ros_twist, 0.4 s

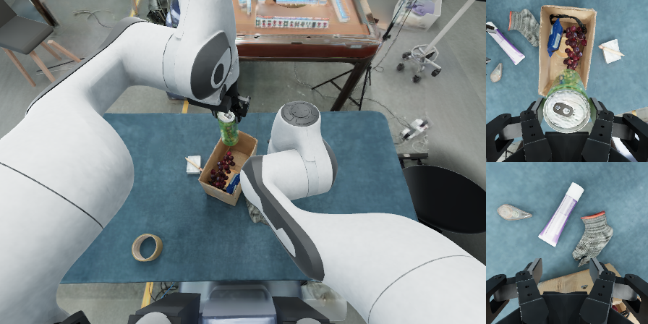R 486 -130 208, -1 -2 -100, -80 61 0, 58. L 611 28 351, 2 -5 -100, 28 96 -4, 54. Camera 243 -27 862, 40 1 -91, 3 -100 0

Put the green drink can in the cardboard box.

right_twist: {linear: {x: -0.036, y: -0.101, z: -0.015}, angular: {x: 0.00, y: 0.00, z: -0.86}}
right_gripper: {position: 0.058}
left_twist: {linear: {x: 0.007, y: -0.053, z: -0.096}, angular: {x: 0.00, y: -0.01, z: -0.18}}
left_gripper: {position: 0.014}
